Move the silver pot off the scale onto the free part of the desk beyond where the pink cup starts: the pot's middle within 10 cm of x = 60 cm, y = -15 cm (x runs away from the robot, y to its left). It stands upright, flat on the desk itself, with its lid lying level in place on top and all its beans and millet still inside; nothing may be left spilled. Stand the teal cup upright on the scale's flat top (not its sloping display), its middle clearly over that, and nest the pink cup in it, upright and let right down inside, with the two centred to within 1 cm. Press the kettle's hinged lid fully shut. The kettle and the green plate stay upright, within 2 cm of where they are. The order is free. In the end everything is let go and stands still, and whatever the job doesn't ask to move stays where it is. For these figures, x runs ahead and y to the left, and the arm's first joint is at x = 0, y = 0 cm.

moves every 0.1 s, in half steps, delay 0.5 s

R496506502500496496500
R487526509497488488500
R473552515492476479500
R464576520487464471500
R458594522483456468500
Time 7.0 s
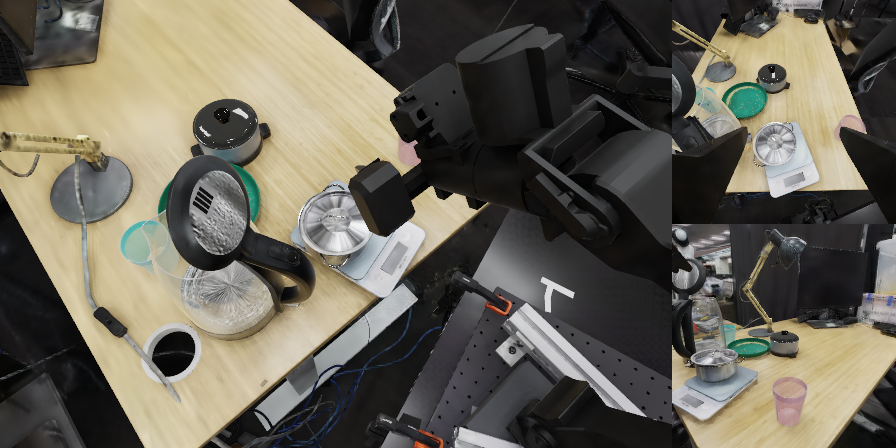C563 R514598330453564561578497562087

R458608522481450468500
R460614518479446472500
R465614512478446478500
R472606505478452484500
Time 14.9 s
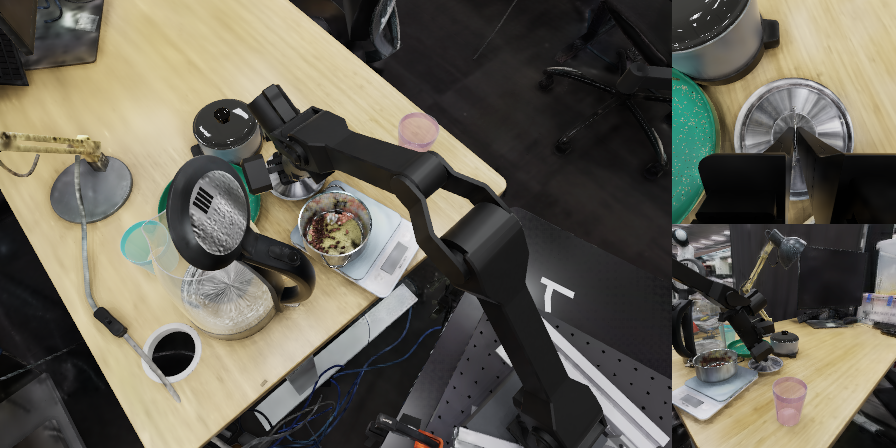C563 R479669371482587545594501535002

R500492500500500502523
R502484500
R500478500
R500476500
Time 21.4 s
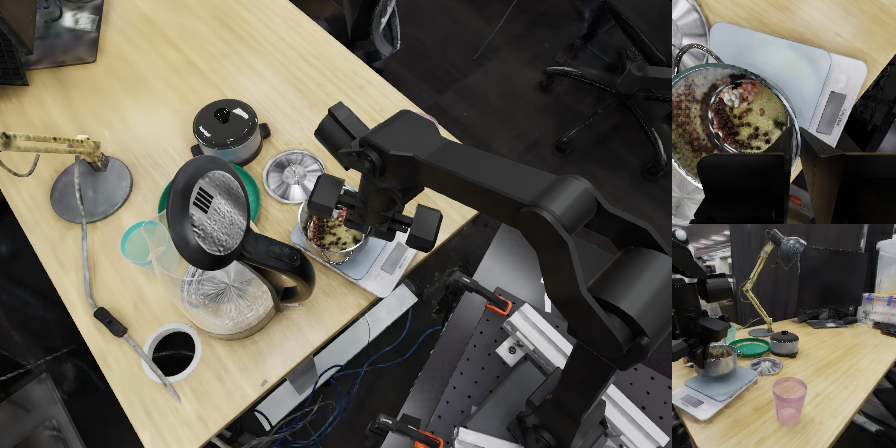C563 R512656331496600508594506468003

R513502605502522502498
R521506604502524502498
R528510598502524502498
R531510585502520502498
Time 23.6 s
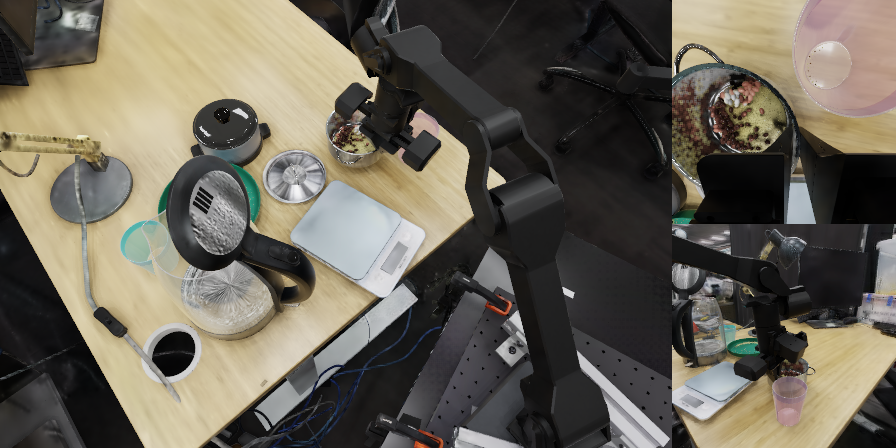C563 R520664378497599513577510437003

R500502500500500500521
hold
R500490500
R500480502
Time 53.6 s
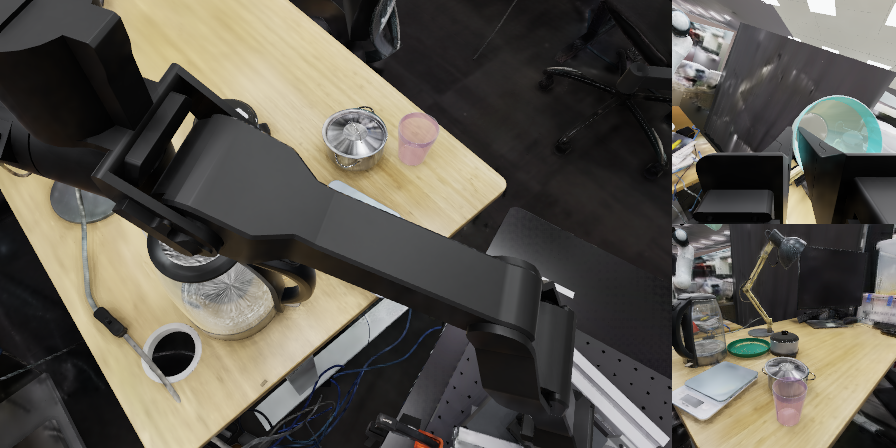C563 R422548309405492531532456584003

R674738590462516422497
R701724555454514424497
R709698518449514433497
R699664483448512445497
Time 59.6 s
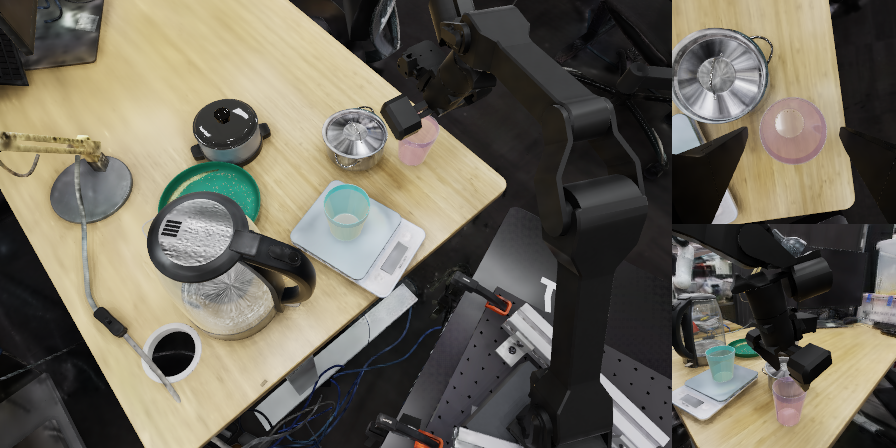C563 R537650384484595528585499553087

R500514500
R500516500
R500516500
R500514500
R500512500
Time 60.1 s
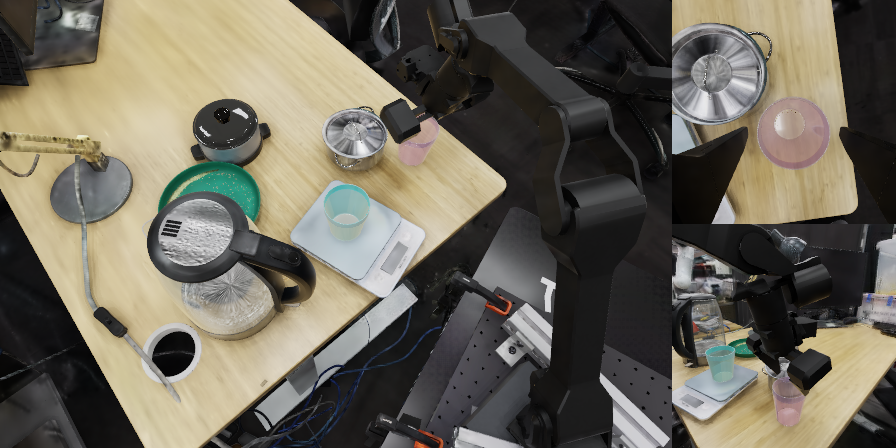C563 R536653384484595528585499553087

R500512500
R500508500
R500508500
R500508500
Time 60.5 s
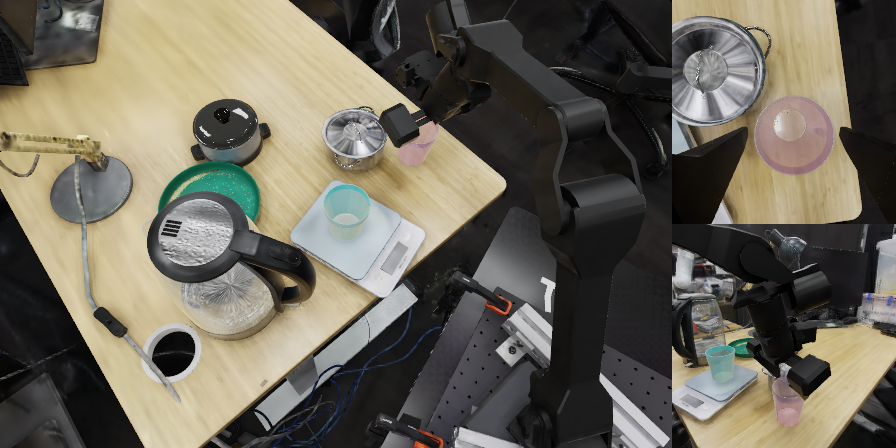C563 R536656384484595528585499553087

R500508500500500500495
R500504498500500500495
R500502500500500500490
R500502500500500500490
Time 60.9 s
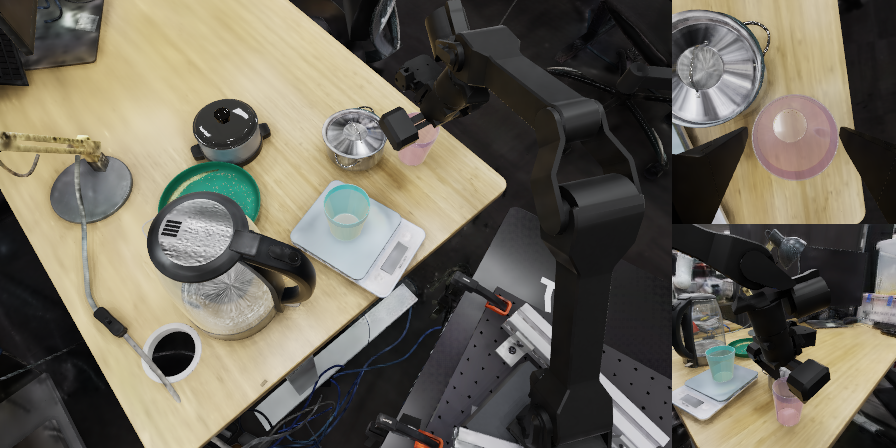C563 R536657384484595528585499553087

R500492500500500500490
R500486500500500500490
R500482500500500500495
R500482500500500500490
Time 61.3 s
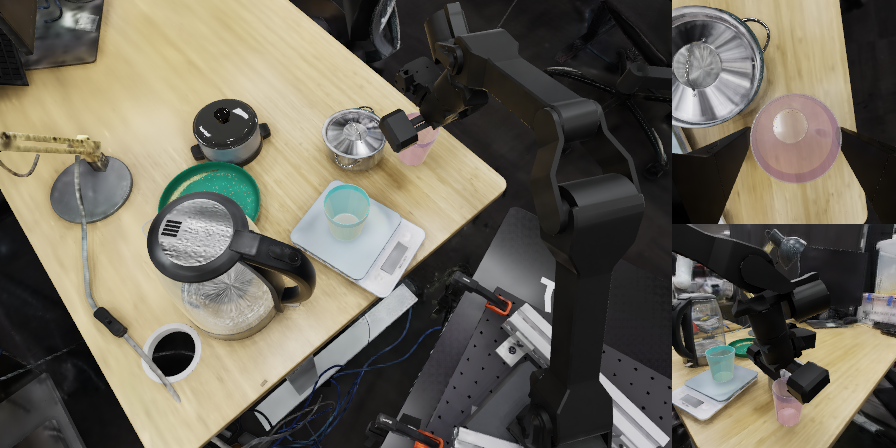C563 R537658384484595528585499553076

R500488500500500500495
R500496500500500500495
R500498500500500500495
R500500500500500500505
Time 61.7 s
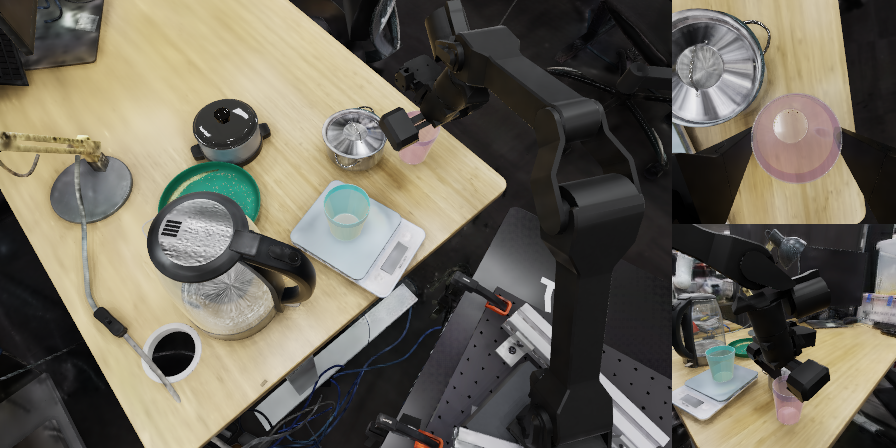C563 R536657384484595527585499553071

R482458482506486495500
R449368431514456482500
R431302378521434474500
R448328383520442478500
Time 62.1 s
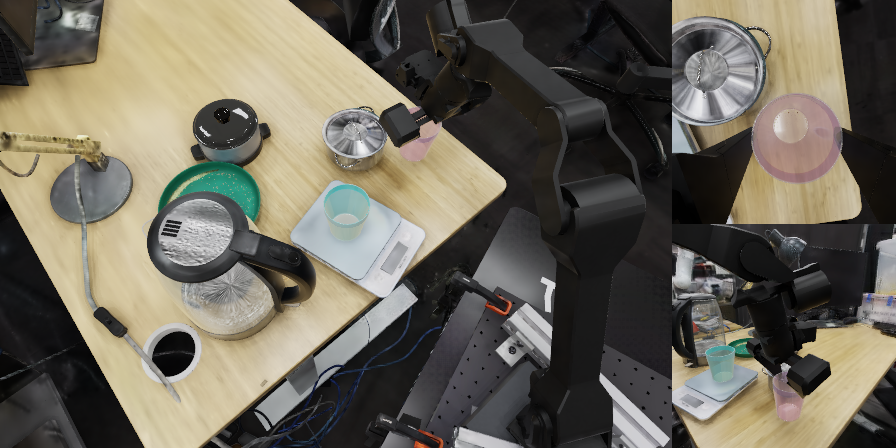C563 R537655384484595527585499553071

R482422440509472489500
R501488488
R502504502
hold
hold
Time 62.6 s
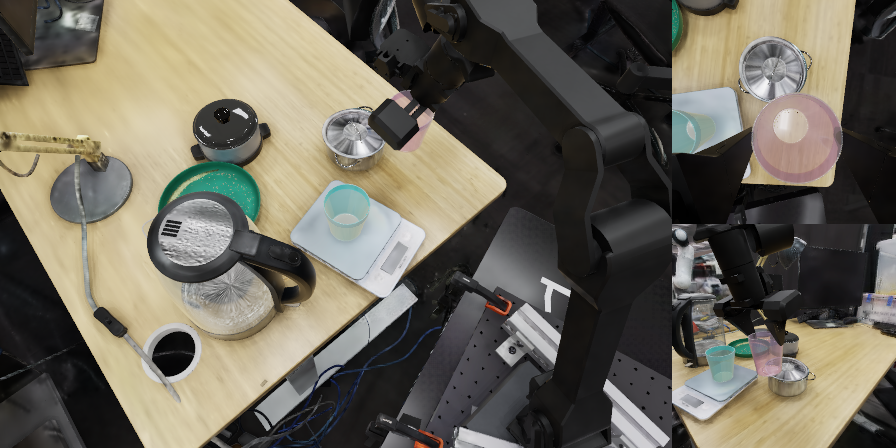C563 R525624366484593533560482578071

R467510473494486503500
R400528408483454510500
R355540348473426515500
R383532361475436513500
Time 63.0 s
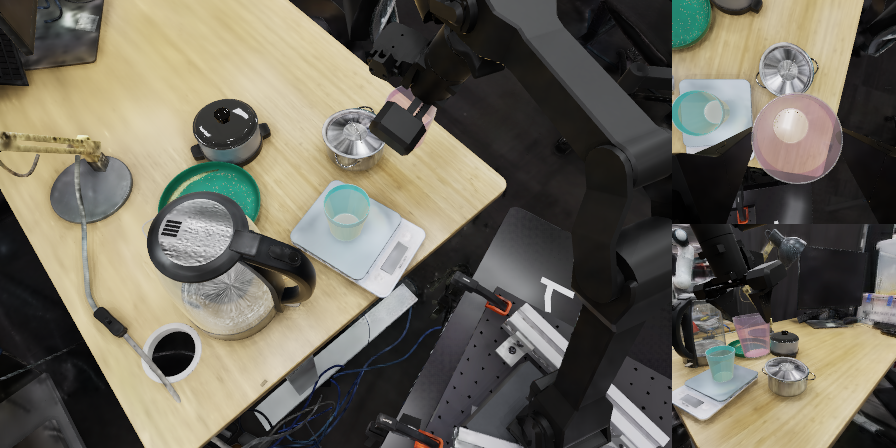C563 R526623365485593533558481580071

R449514431488470505500
R493504487
hold
hold
hold
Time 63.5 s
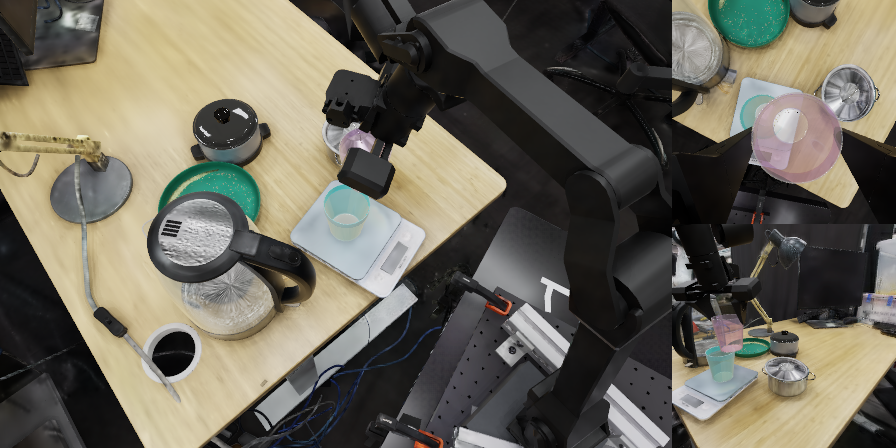C563 R503629342469594510524498597071

hold
R500510500
R498522502
R498528504
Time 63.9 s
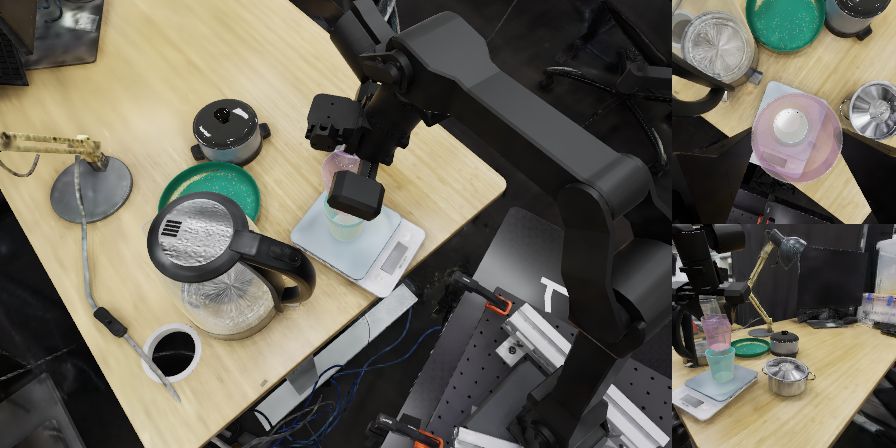C563 R503629340469595509522498597071

R498530502
R498530502
R498528502
R498528500
R502530500
R500518500
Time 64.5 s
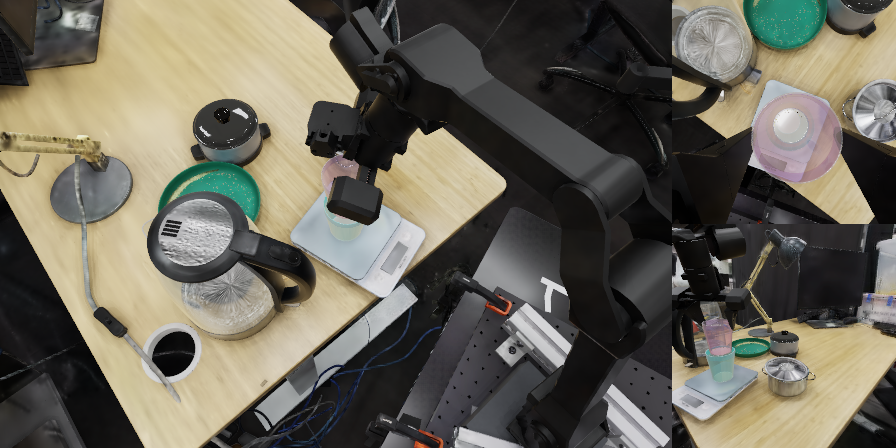C563 R503634341469595509522498597071

R500514502
R500518500
R500520500
R500518498
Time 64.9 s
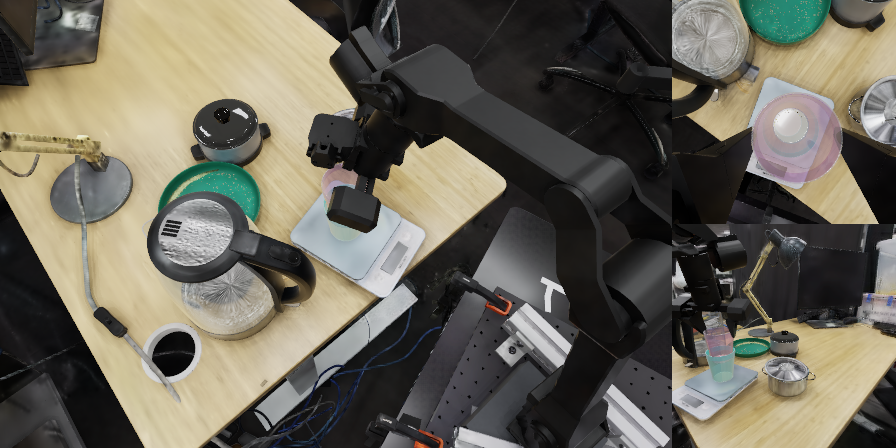C563 R503639341469595509522498597071

R502516500
R502518500
R502512500
R502508500
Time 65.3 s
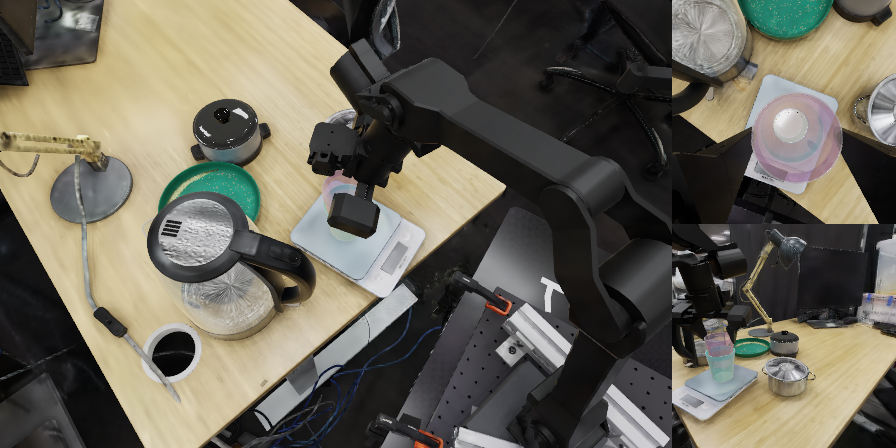C563 R503643341469595509522498597071

R500506500
R500506500500500500516
R500504500500500500516
R500504500500500500511
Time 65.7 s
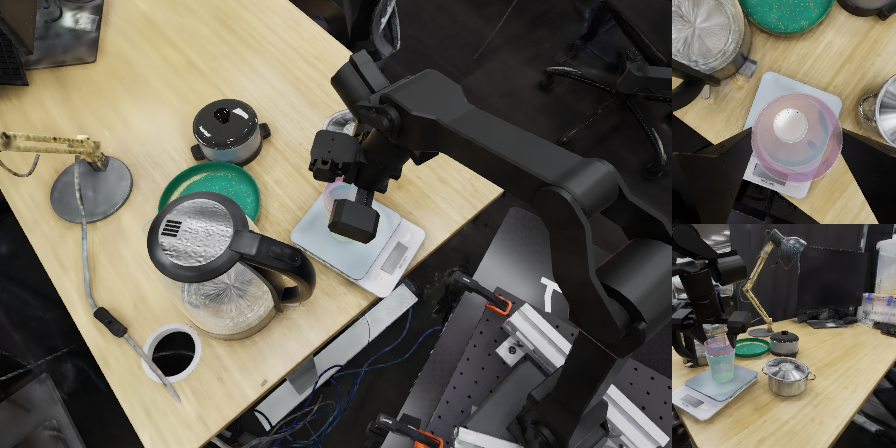C563 R503646340469595509522498597071

hold
R500490500
R500478500
R500470500
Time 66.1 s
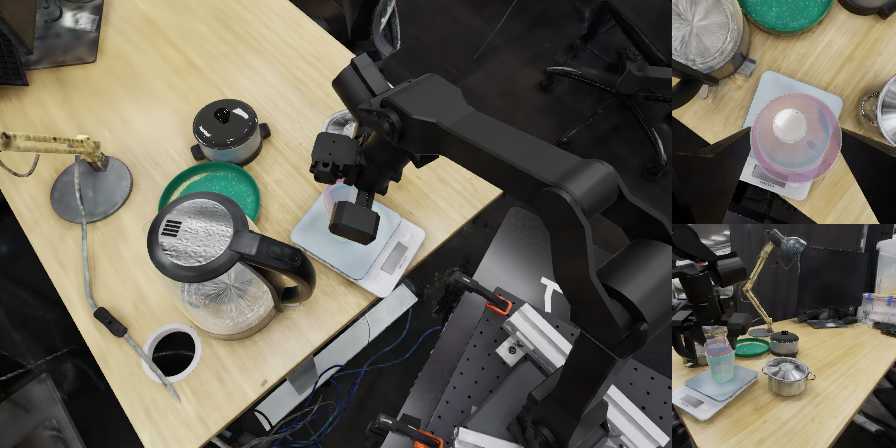C563 R503647340469595509523498597089

R500470500
R500480500
R500492500
hold
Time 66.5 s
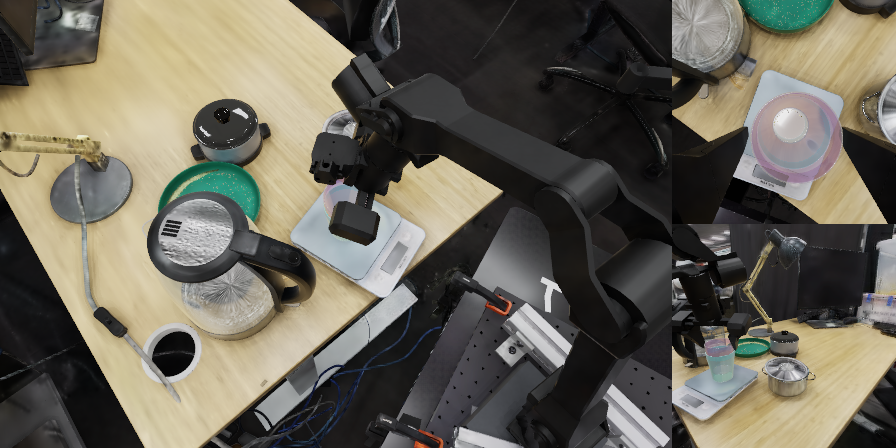C563 R503645340469595509523498597086

hold
hold
hold
R507478493
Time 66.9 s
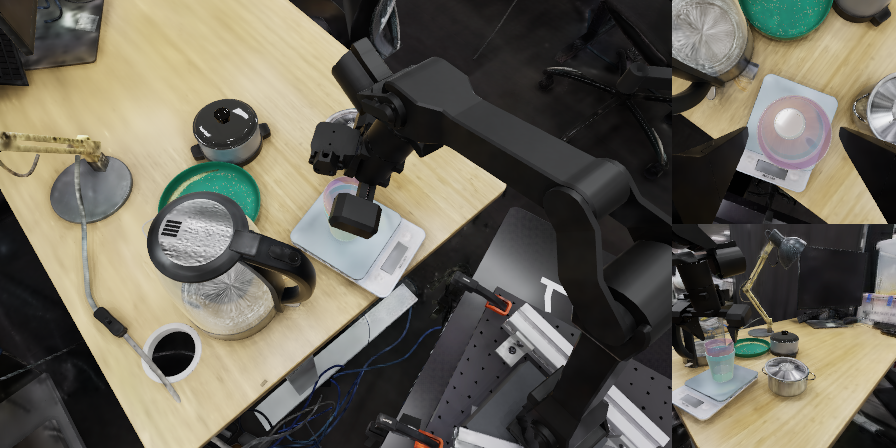C563 R503641340469595509523498597086

R523430473
R537392454
R536406456
R520456476
R506492495
R500500500
hold
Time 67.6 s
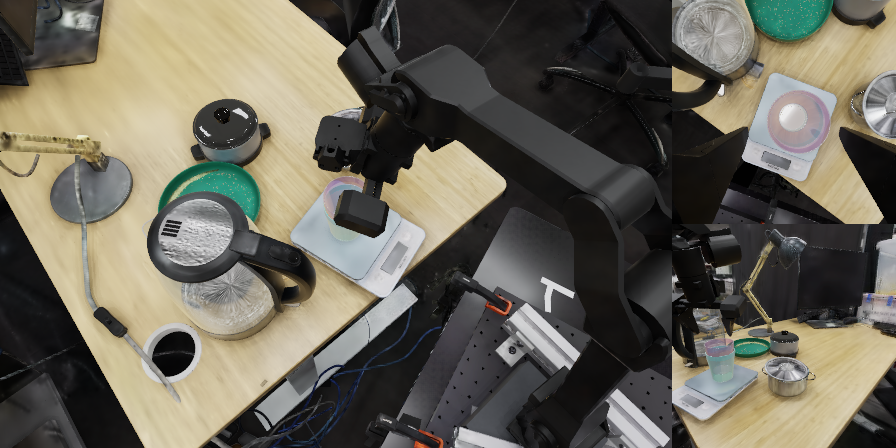C563 R507629335468594509523498597086

hold
hold
hold
hold
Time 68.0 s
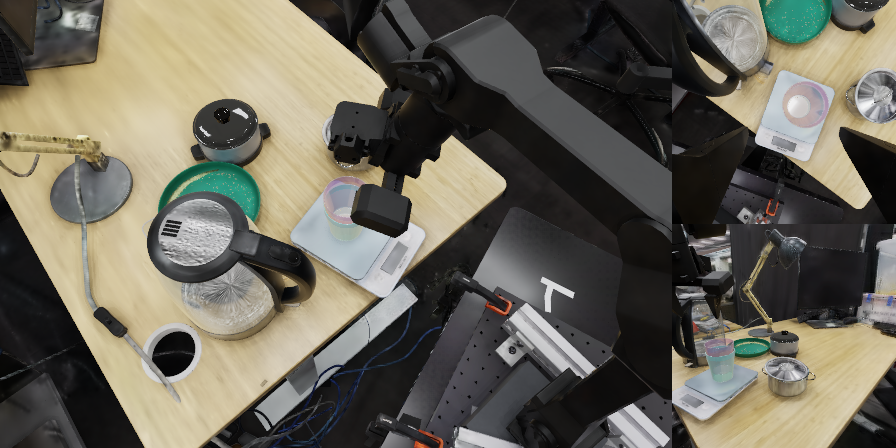C563 R510624332468594509523498597086

hold
hold
hold
hold
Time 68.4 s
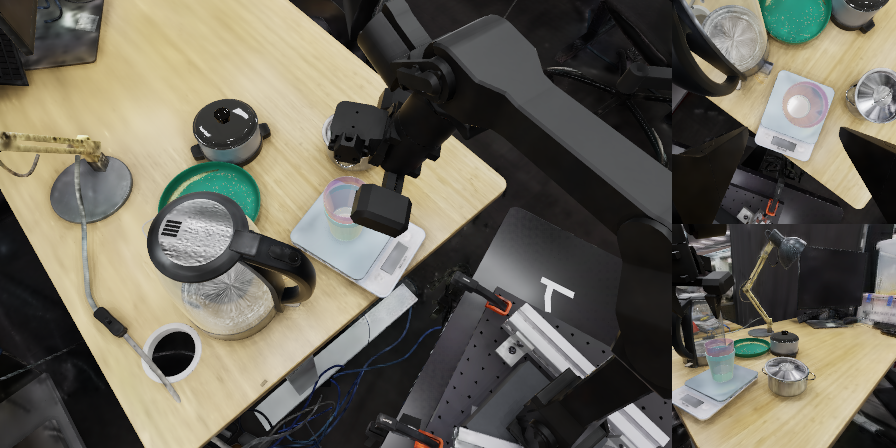C563 R509624333468594509523498597086

hold
hold
hold
hold
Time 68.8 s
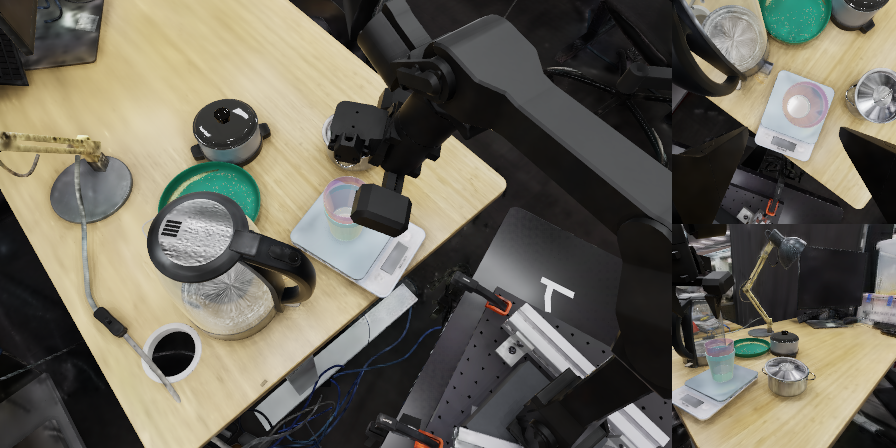C563 R509624333468594509523498597086

done
